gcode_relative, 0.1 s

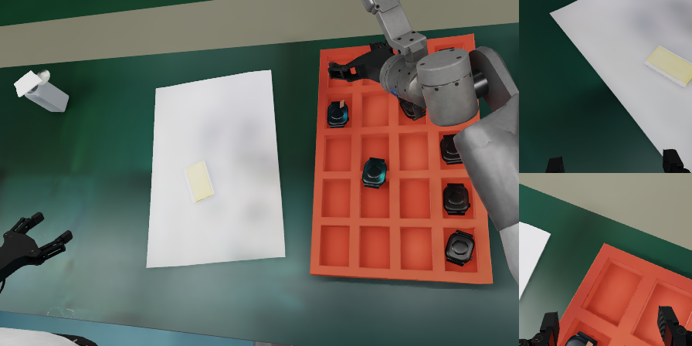R 574 -104 178, 58 51 -63, 53 -83 -18, 72. L 257 431 191, 74 -31 -59, -39 -92 0, 72. Camera 153 -188 870, 28 31 -91, 10 -95 -29

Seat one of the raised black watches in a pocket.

T1 G91 G1 X4.2 Y-15.2 Z-12.7 A-2.4 B2.0 C-2.1 S72.4
